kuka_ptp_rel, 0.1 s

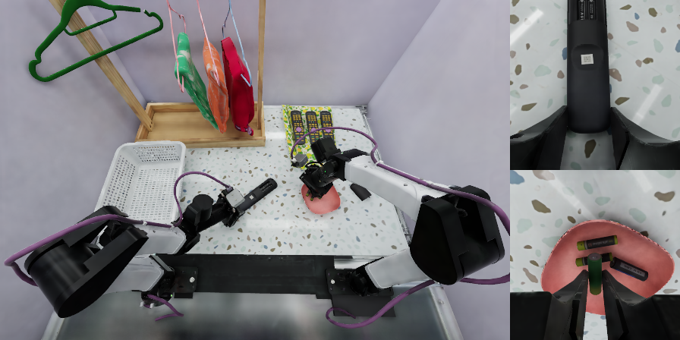R joints 19 99 62 -42 -4 -28, 292 -201 44, 15 14 -98, 74 -67 1, 14. L joints -35 91 11 52 15 8, 238 86 19, 54 -71 -45, -79 -61 1, 47. Camera 29 26 703, 47 0 -88, 1 -100 0

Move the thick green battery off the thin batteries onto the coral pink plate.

R: PTP_REL {A1 -0.68, A2 -0.67, A3 -0.67, A4 -0.71, A5 -0.96, A6 -4.85}
R: GRIP(0.0)
L: GRIP(0.5)
